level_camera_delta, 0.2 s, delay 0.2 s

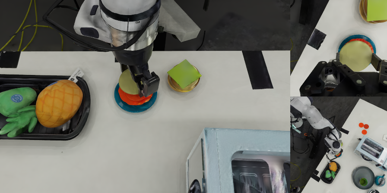R -20 518 303, 0 100 1, 55 1 -84, 69. Camera 564, 1 89 46, 100 -1 0

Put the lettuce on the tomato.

R501514489499498500460
